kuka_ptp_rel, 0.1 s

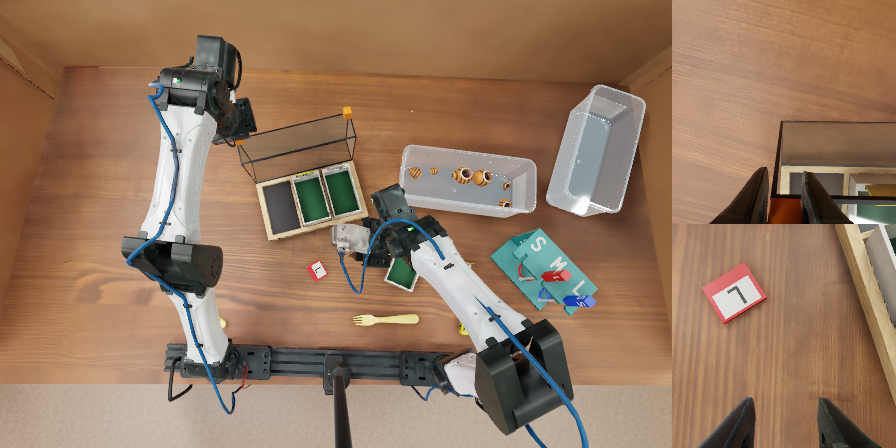R joints 27 97 59 -40 -28 -61, 263 -32 86, -3 51 -86, 100 2 -3, 29. L joints -6 131 138 -82 -6 -19, 491 231 188, 25 9 -96, 29 -96 -1, 16. Camera 156 9 862, 20 0 -98, 4 -100 0

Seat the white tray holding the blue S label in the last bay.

R: PTP_REL {A1 -1.13, A2 -3.18, A3 -3.15, A4 0.56, A5 0.27, A6 0.95}
R: GRIP(31.8)
L: PTP_REL {A1 0.05, A2 -0.01, A3 -0.02, A4 0.01, A5 0.01, A6 0.05}
L: GRIP(10.8)
